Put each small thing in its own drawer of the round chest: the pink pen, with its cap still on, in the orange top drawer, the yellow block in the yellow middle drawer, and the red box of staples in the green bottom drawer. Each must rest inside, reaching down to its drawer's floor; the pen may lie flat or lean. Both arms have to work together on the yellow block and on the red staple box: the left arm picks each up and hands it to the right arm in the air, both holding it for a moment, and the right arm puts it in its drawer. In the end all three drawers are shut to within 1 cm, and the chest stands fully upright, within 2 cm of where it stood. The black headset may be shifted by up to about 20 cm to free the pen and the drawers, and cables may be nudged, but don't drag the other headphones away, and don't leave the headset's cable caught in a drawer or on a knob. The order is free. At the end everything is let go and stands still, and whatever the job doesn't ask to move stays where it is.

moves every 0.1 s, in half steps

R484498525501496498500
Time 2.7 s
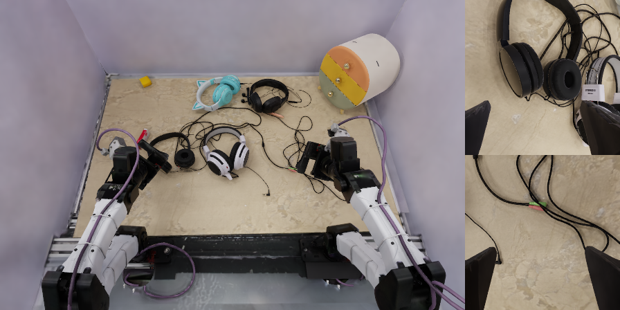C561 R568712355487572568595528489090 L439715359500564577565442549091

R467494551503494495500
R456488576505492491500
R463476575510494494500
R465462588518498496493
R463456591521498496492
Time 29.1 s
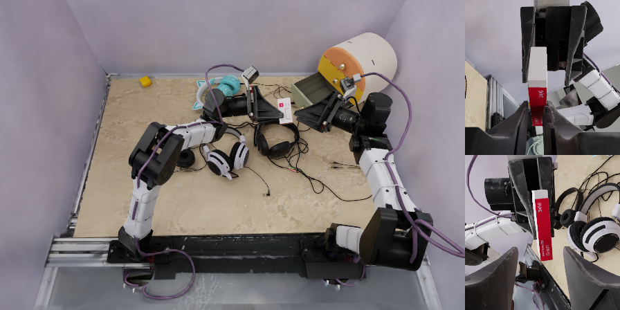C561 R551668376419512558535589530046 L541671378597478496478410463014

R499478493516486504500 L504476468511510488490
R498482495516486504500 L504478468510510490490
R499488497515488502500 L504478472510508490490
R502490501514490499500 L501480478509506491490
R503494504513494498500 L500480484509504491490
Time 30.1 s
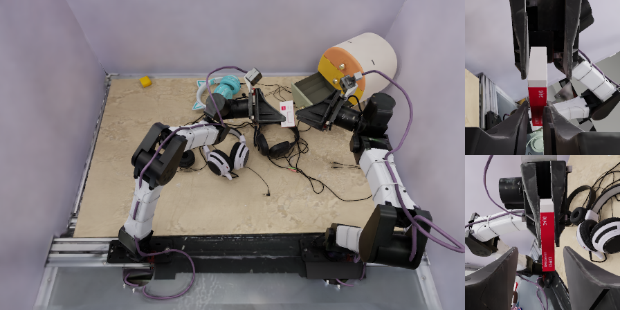C561 R550665375415506553529589535046 L542669374596474491472412462014

R502498505508498498500 L498490495
R501496503506500497500 L500494500
L500494500
L502496501
L502496501
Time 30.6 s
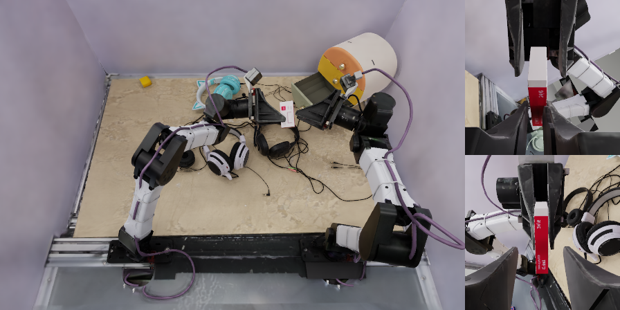C561 R550665375415505553530587539046 L542669374596473490471413461014

L502496501
L502496501
L501496503
L501496503
R500496500 L501496503
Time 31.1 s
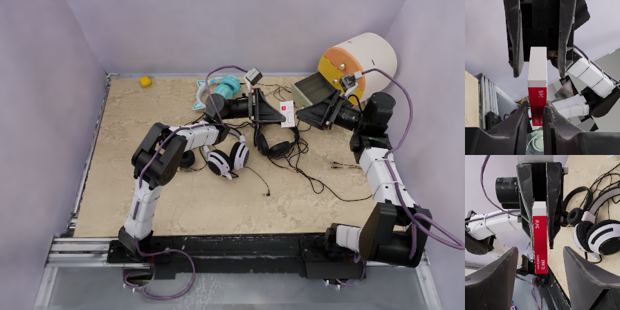C561 R550665375415506552530587539046 L542668373596473490471413460014

hold
hold
hold
hold
R483498511
R468498521503500499500
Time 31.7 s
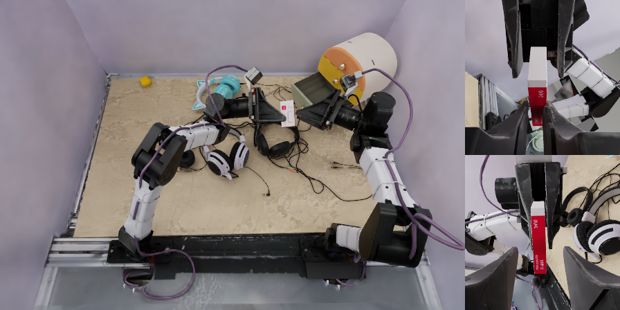C561 R550665375415506553530587538046 L542668374596473490471413460014

R455498532
R447502537504500500500
R466502529
R482498520506504501500
R496492511506504501500
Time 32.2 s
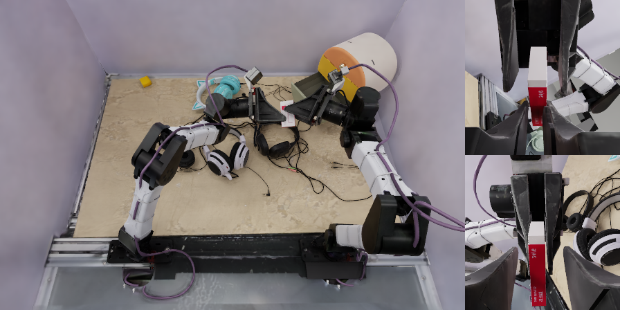C561 R543666380415507552531587539046 L542668374596473490471413461014

R496492507
R495494504503500502460
R496494503502500501460
R495496502502500501467
R496498503502500501488
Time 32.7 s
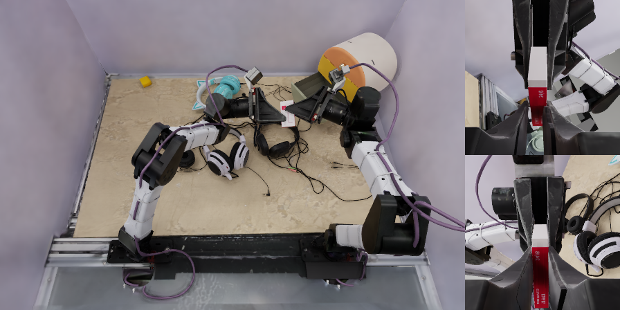C561 R543665380415506553531587539014 L542668374596473490471413461014

R496498503502500501488
R496500503502500501488
hold
hold
hold
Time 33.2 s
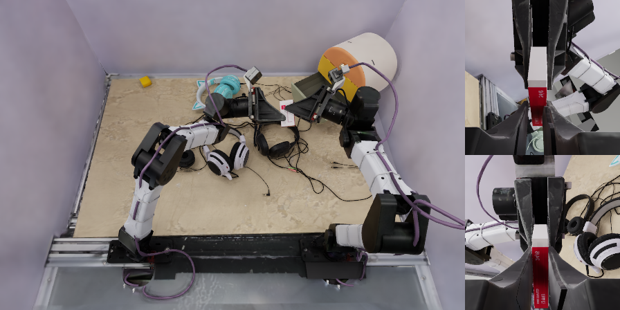C561 R543665380415505553530587540014 L542668374596473490471413460014

hold
L501500498499500502514
L502502497499500502513
L502502497499500502512
R504504497
